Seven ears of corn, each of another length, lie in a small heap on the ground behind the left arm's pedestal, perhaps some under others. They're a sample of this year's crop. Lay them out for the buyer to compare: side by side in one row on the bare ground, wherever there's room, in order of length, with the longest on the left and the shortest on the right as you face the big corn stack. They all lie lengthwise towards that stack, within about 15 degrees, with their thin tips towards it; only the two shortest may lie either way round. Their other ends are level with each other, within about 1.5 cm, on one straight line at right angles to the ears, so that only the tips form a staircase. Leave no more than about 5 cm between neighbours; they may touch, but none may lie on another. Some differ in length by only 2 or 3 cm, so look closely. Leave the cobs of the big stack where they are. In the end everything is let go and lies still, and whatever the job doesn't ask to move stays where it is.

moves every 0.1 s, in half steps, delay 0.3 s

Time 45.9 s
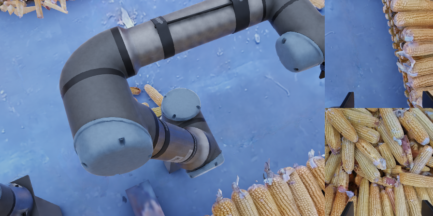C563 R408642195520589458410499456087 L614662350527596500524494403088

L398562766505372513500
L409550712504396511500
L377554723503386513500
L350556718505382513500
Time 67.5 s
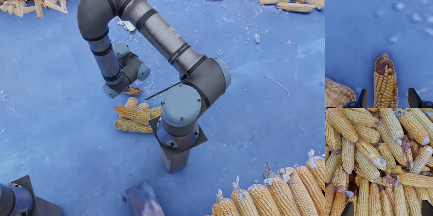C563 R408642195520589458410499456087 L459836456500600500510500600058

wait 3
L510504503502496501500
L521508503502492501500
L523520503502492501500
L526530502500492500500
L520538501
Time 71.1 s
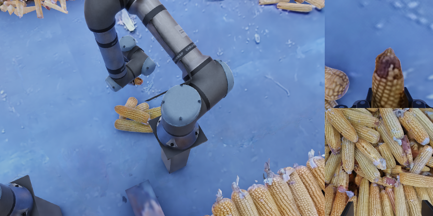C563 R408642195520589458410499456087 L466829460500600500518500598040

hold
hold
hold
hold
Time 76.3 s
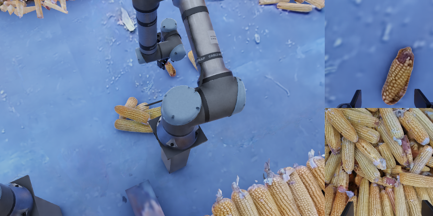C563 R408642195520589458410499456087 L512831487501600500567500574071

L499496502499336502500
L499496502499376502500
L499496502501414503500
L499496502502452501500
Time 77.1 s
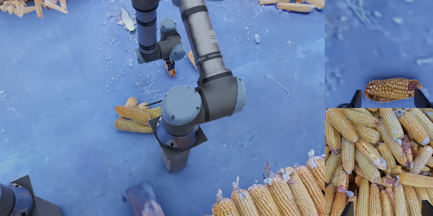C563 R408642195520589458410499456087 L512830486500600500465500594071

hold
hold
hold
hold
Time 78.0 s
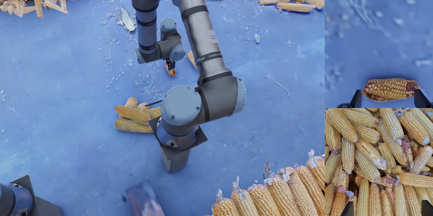C563 R408642195520589458410499456087 L512829486500600501462499593071

L468504475498470504500
L454504462497456505500
L442506449496444507500
L433506438494432508500
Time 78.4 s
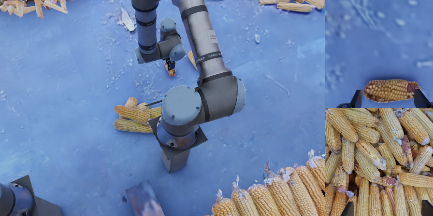C563 R408642195520589458410499456087 L510829486500600500459500591071

L424506424493422510500
L418506413494414513500
L412506403493406514500
L410504393495398515500
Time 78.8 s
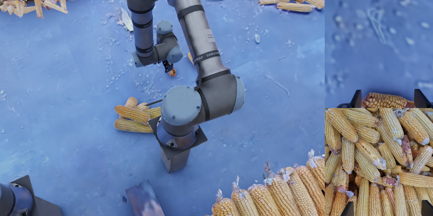C563 R408642195520589458410499456087 L505830481497600498441500581071

L409502386494392517500
L413500379496388518500
L415498373495384520500
L419496371496382522500
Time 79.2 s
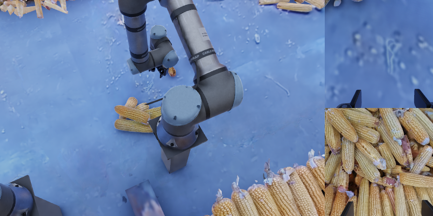C563 R408642195520589458410499456087 L494830470493600494416498554071

L425492367496382522500
L429490367495382524500
L437488366497384525500
L444486370497388525500
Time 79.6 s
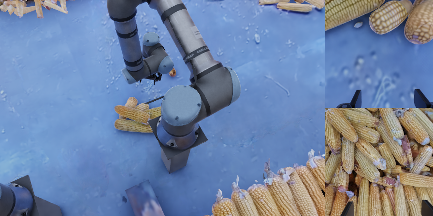C563 R408642195520589458410499456087 L484830456490599487401491509071

L451484373496392527500
L459482379497398525500
L464482387497404525500
L472482395497412525500
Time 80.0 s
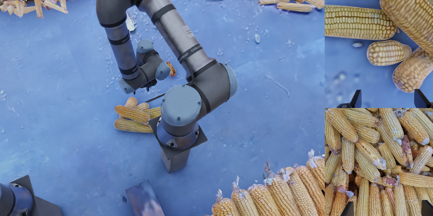C563 R408642195520589458410499456087 L476828440487597480409481463071

L477482406497420523500
L483484418498430521500
L486486429498440517500
L490488444499452515500
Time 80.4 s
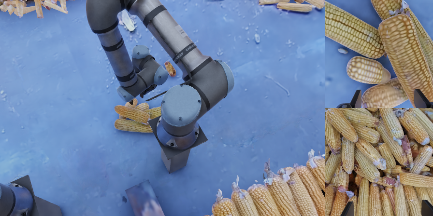C563 R408642195520589458410499456087 L471825425486595473437470428071

L494492459499466511500
L498494472499478506500
L500498482498488504500
L501500489499494502500
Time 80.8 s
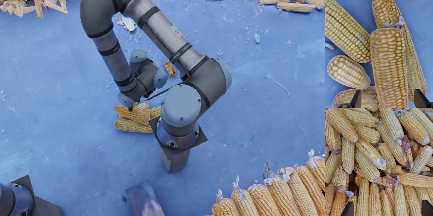C563 R408642195520589458410499456087 L469824418486594469456467417071

L501500494
L500500496
hold
hold
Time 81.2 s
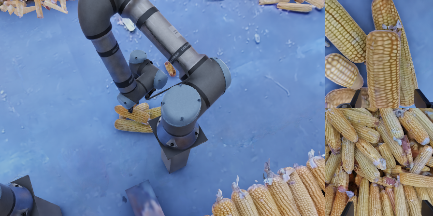C563 R408642195520589458410499456087 L469823416486594468462465414071

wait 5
L500512500500498500500
L497524501500494500500
L495534497500494500500
L493540496500492500500
L493542492
L492542489
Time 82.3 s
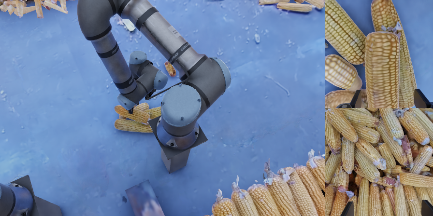C563 R408642195520589458410499456087 L469825415487594468464465413071

L492544489
L493544488
L494540490
L494536490
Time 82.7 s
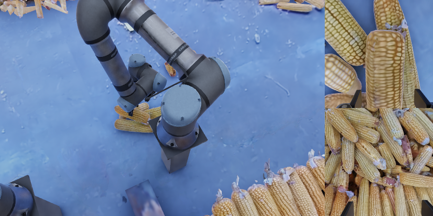C563 R408642195520589458410499456087 L468829414488594467466465413071

L495530493
L494524495
L495516497
L496508498
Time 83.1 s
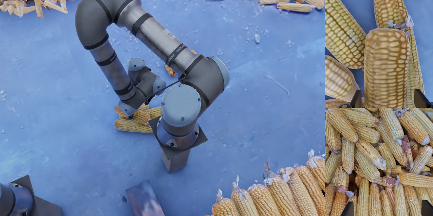C563 R408642195520589458410499456087 L468834412488594467466465413071

L497502501502500501460
L497498501502500501460
L499496502502500501460
L500494500
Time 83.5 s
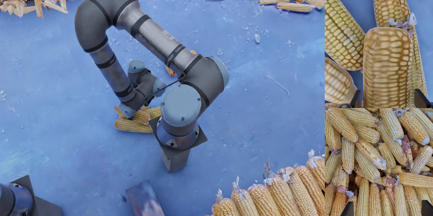C563 R408642195520589458410499456087 L467836412488594467466465413071

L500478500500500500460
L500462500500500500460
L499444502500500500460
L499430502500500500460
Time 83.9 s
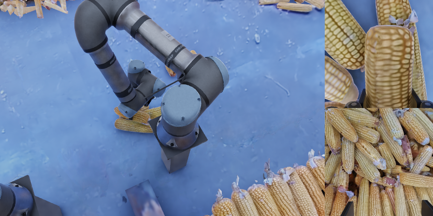C563 R408642195520589458410499456087 L467836412488594468467465412056

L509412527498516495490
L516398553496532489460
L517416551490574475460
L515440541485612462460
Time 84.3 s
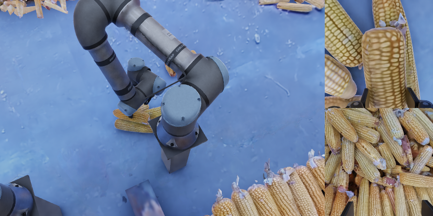C563 R408642195520589458410499456087 L467830412488594468466465412050

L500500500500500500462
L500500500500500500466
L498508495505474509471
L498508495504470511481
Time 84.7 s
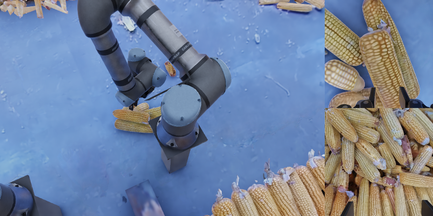C563 R408642195520589458410499456087 L468821417488594467444466425032

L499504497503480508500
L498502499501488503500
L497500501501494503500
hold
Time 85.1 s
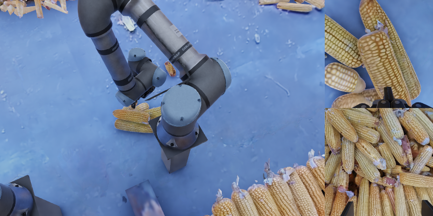C563 R408642195520589458410499456087 L469821417488594468445466423000

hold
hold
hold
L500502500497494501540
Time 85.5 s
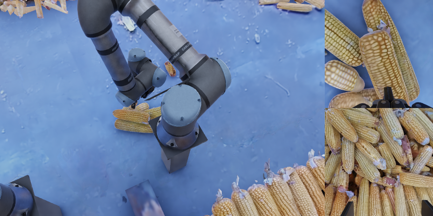C563 R408642195520589458410499456087 L468821416488594467449466421001

L501506498496490503540
L502508496494484504540
L504508497494484504540
L504510497494482504540
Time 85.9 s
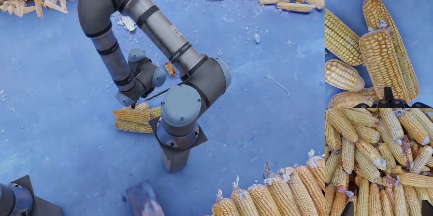C563 R408642195520589458410499456087 L468821416488594467450466421001

L504510497494482504540
L504510497493484505530
L504510497493484505531
L504508496494486504523
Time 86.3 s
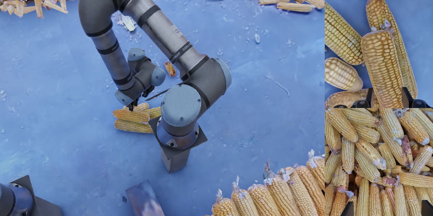C563 R408642195520589458410499456087 L468822416488593464456463418041

L504508496494486504510
L504508496493484505500
L504508496493482505500
L503508495492482507500
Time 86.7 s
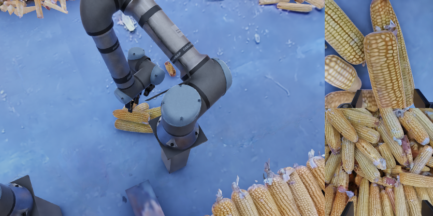C563 R408642195520589458410499456087 L468823416489591461463460416070

L502506496495486506500
L502506496495486506500
L504506497493484505500
L504508497492482507500
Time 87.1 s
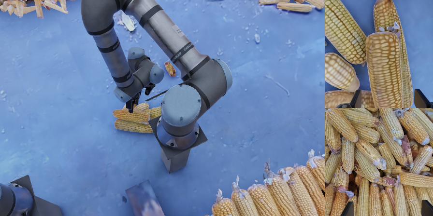C563 R408642195520589458410499456087 L469824416490590457471456415071

L504506497492484507500
L504506497495488506500
L504504497496492503500
L504502497
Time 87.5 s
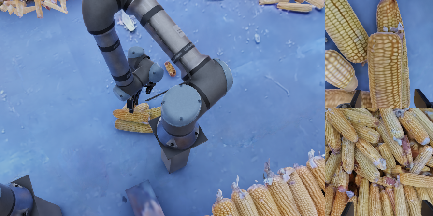C563 R408642195520589458410499456087 L469825415490589455477454414071

hold
hold
hold
hold
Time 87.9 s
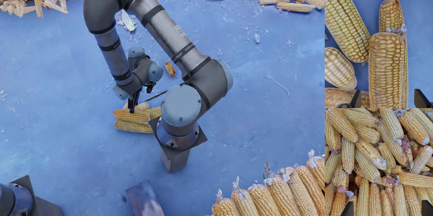C563 R408642195520589458410499456087 L469825415490588453482452414071

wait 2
L498510495
L499520488
L497530483
L496536480
L495538478
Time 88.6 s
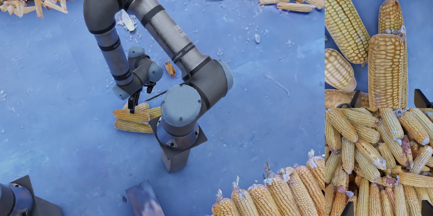C563 R408642195520589458410499456087 L469826415491588453481452414071

L494540477
L494542477
L494542477
L493538479
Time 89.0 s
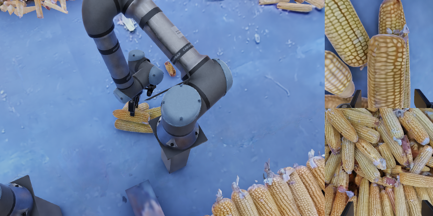C563 R408642195520589458410499456087 L469829413491588453481452414071

L494534481
L495528484
L496522489
L497514492
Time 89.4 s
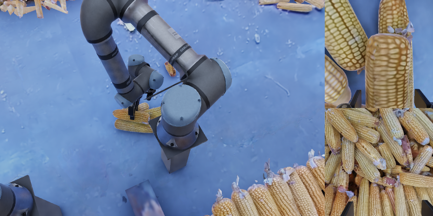C563 R408642195520589458410499456087 L468834410491588453481452414071

L498508495
L497500496499500502460
L496496498499500502460
L496494498500500500460
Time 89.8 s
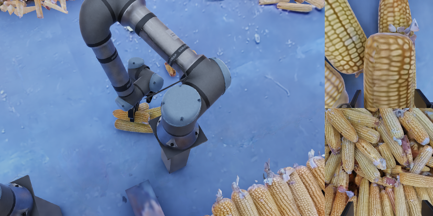C563 R408642195520589458410499456087 L468837409491588453481452414071

L498492499
L498476499500500500460
L498462499500500500460
L497430501500500500460
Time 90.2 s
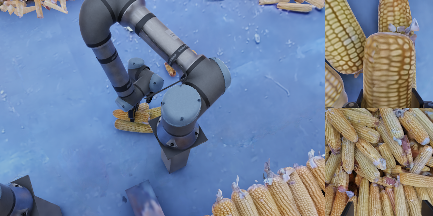C563 R408642195520589458410499456087 L468837408491588453481452414058

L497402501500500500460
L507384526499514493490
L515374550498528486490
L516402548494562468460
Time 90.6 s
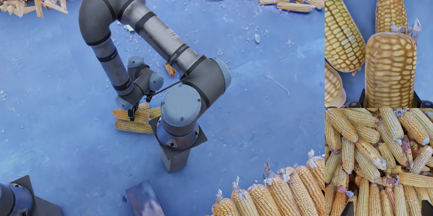C563 R408642195520589458410499456087 L468833408491588453481452414056

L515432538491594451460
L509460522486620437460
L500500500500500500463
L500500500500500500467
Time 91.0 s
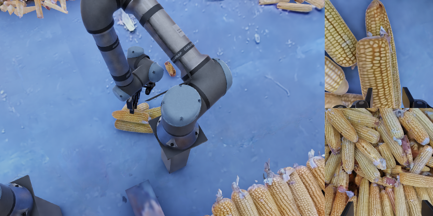C563 R408642195520589458410499456087 L469819413491588453464453420038

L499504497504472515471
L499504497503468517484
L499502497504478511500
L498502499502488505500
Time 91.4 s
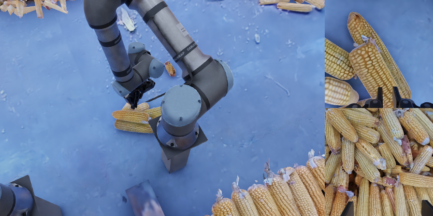C563 R408642195520589458410499456087 L470817414490588453441457432009

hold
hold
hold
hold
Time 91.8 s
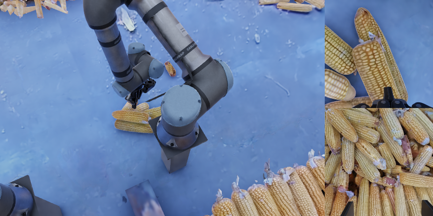C563 R408642195520589458410499456087 L470817414491588453451455426001

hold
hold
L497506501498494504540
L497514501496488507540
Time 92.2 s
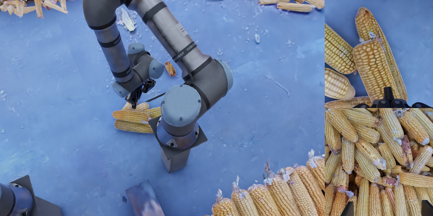C563 R408642195520589458410499456087 L470818414491588453452455425001

L496518500496484509540
L496520500495482511540
L496520500494482513540
L496520500494482513540
